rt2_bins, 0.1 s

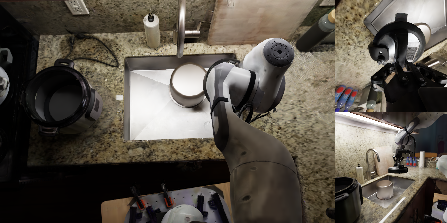R 518 -304 178, 20 -7 -98, 66 75 8, 23. Camera 242 4 989, 23 -4 -97, -15 -99 0

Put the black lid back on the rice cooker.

0 137 160 134 130 127 136 255
